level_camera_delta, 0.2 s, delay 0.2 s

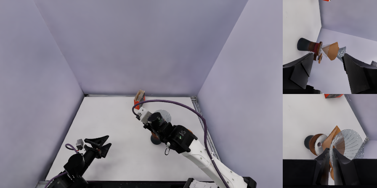R 75 569 327, -25 60 76, 61 -52 60, 4. L -195 660 259, 36 20 91, -5 -97 23, 66. Camera 876, 0 72 69, 100 0 0

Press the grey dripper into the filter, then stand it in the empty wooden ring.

R499512497500498505496 L500500500500500500499
